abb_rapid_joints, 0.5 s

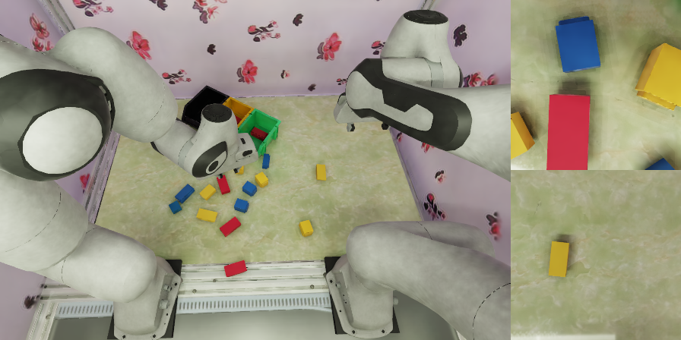R joints 0 -38 1 -158 -1 119 44, 327 -305 316, -2 -3 -100, 4 -100 3, 78. L joints -20 4 -15 -158 3 163 -14, 314 79 106, 0 0 -100, 36 -93 0, 41. Camera -115 1 851, 51 -1 -86, -2 -100 0
T_ROB_R: MoveAbsJ [0.1,-38.3,1.1,-158.1,-1.1,118.8,44.4], vmax, fine, tool0;
T_ROB_R: g_MoveTo 78.0;
T_ROB_L: MoveAbsJ [-19.7,4.2,-15.5,-158.5,3.1,162.8,-14.2], vmax, fine, tool0;
T_ROB_L: g_MoveTo 41.5;

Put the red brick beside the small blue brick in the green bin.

T_ROB_L: MoveAbsJ [-19.6,4.6,-15.5,-159.0,5.0,163.4,-13.9], vmax, fine, tool0;
T_ROB_L: g_MoveTo 43.7;
